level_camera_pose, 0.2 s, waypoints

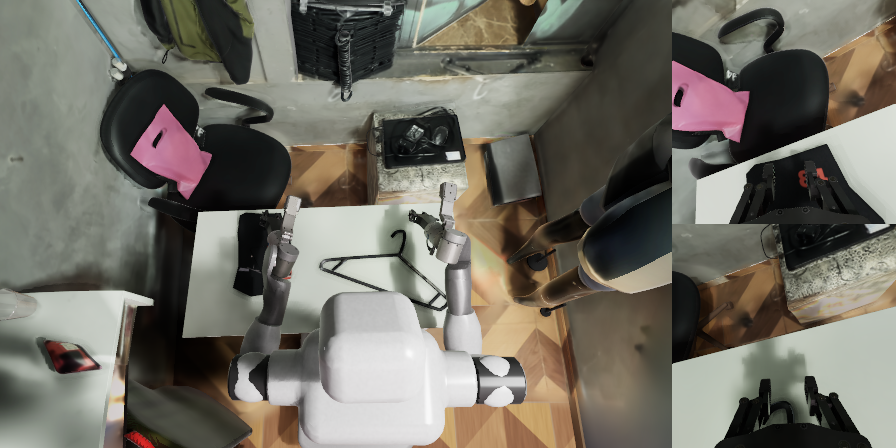R 239 1169 458, -14 75 64, 96 27 -10, 32. L -223 1179 462, -26 60 76, 86 50 -11, 29. Camera 1277, -2 94 34, 100 2 0
R560792365486575564596527490032 L444795366474560576586550489029

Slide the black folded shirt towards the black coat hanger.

R557796356483587546593529479032 L449798366465558574580560492028
